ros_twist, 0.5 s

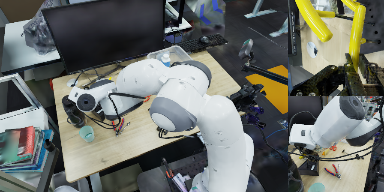R 588 430 163, 67 2 -75, -74 -7 -67, 17. Camera -101 342 1004, 58 -19 -79, -31 -95 0

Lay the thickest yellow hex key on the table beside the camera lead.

twist: {linear: {x: 0.002, y: -0.003, z: 0.021}, angular: {x: 0.00, y: 0.00, z: 0.00}}
gripper: {position: 0.000}
